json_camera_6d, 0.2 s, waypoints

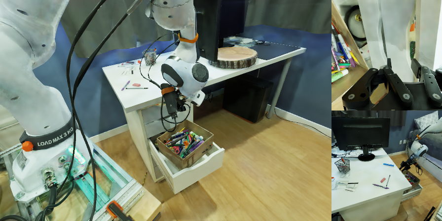R 50 -38 883, -20 27 94, -28 -94 21, 44. Camera 432, -9 -82 -57
{"arm": {"position": [0.050, -0.038, 0.883], "rotation": [-0.937, 0.225, -0.269, -0.284, -0.936, 0.208], "gripper": 0.044}}

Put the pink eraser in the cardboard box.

{"arm": {"position": [0.034, -0.079, 0.827], "rotation": [-0.974, 0.131, -0.182, -0.192, -0.908, 0.373], "gripper": 0.044}}
